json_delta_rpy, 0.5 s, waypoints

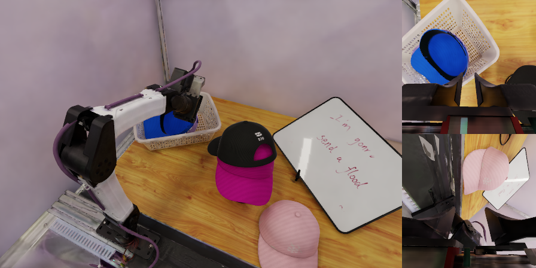R 15 -194 106, 71 13 -70, 68 13 72, 80. L 420 283 172, 71 2 -71, -1 -100 -3, 28. Camera -121 -4 732, 62 28 -73, 41 -91 -1

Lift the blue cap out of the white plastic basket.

{"right": {"position": {"x": 0.0, "y": 0.1, "z": 0.0}, "rotation": {"roll": 0.1, "pitch": 0.0, "yaw": 0.0}, "grip": 0.93}, "left": {"position": {"x": 6.4, "y": 4.9, "z": -18.3}, "rotation": {"roll": 0.3, "pitch": -0.4, "yaw": -3.3}}}
